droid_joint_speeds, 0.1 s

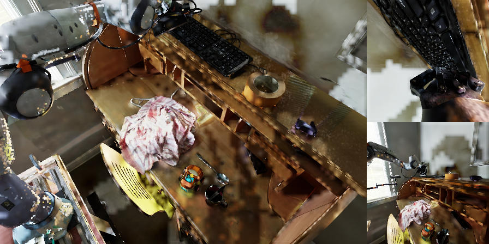R joints 20 25 -7 -79 -1 150 -40, 828 209 455, 69 12 -71, -62 60 -50, 0. Camera 293 -465 978, 35 44 -83, 79 -62 0

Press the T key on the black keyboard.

[0.00, 0.03, -0.01, 0.26, -0.01, -0.23, 0.01, 1.00]
